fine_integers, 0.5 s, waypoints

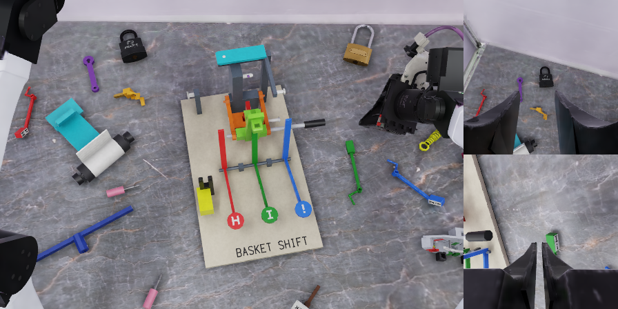R 448 -252 83, 53 38 -76, -6 -88 -48, 6. L 517 252 413, 91 23 -35, 26 -97 4, 36. Camera 5 6 868, 42 1 -91, 0 -100 -1
44847,-25242,8281,-25681,2668,-7206,553,51693,25215,41319,-24693,-3578,-17161,3620

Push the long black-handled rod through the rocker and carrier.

45069,-24877,7381,-25728,6000,-5541,418,55705,26934,33651,-25842,-3543,-15310,3554
